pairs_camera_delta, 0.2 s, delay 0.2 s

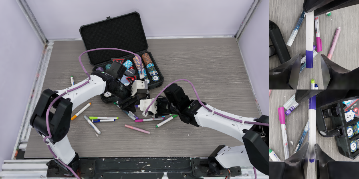R 79 74 940, -69 4 72, -2 -100 4, 12. L 0 75 951, 73 45 51, 1 75 -67, 35. Camera 951, -3 -50 -86

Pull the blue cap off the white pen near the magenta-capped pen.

R: position x=+0 y=+2 z=+0 rotation rx=-0.3 ry=+0.1 rz=-0.3 grip=-12 | L: position x=-3 y=-2 z=+0 rotation rx=-0.1 ry=+0.1 rz=+0.5 grip=-35
